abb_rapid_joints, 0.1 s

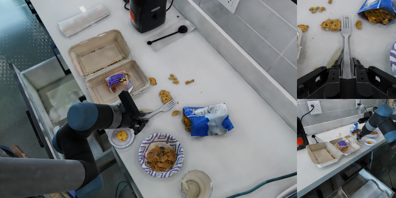R joints -204 -77 143 -196 -89 -1, 502 -67 23, 60 -24 -77, -37 -93 0, 21. Camera 265 -299 815, 35 30 -89, 65 -76 0
MoveAbsJ [-203.6,-77.2,143.5,-196.2,-88.8,-1.3], vmax, fine, tool0;
g_MoveTo 20.9;

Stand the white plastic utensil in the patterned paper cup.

g_MoveTo 0.0;
